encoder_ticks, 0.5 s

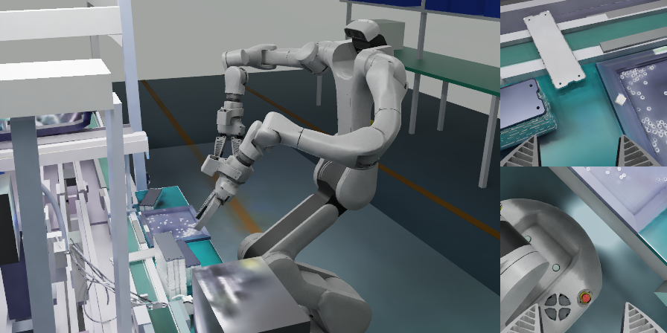R joints -45 -82 -36 -133 102 -79 -14, 141 -234 149, 21 21 -96, 71 -71 0, 69. L joints 45 45 43 -105 -97 61 47, 365 126 111, 54 -20 -82, -34 -94 0, 67. Base. Camera 827 1650 870, -36 -87 -34, -92 38 0
1531,1111,1640,534,3205,1148,1884,69,2560,2561,2534,857,946,2740,2583,67,0,0,2048

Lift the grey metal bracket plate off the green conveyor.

1531,1111,1640,534,3205,1148,1884,69,2560,2561,2534,857,946,2740,2584,67,25,-4,2048
